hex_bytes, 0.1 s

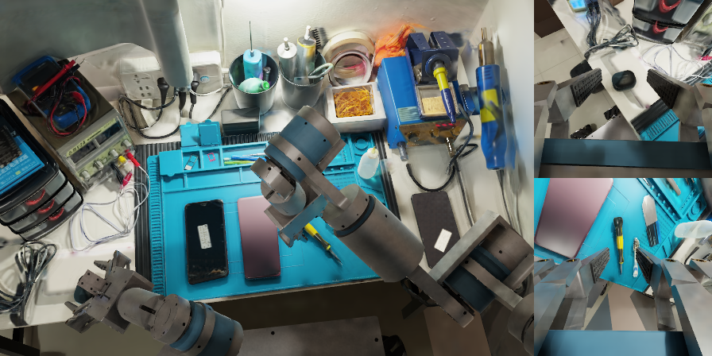R 85 928 339, 22 96 17, 75 -28 60, 44. L -319 933 232, -57 76 31, 48 0 88, 74. Camera 1000, 0 90 43, 100 0 0

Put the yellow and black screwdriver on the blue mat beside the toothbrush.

done
